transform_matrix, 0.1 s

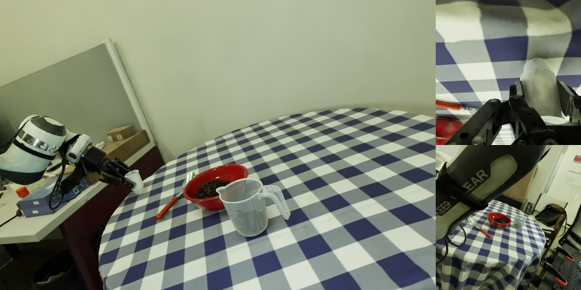R 604 331 43, 34 -49 -80, 84 54 2, 41. Camera 119 -386 329, 77 56 -31, 47 -82 -32
matrix: -0.424 0.841 0.336 0.604 0.683 0.541 -0.491 0.331 -0.595 0.021 -0.804 0.043; gripper: 0.041

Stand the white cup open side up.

matrix: -0.422 0.840 0.342 0.608 0.650 0.543 -0.532 0.324 -0.632 -0.002 -0.775 0.038; gripper: 0.001
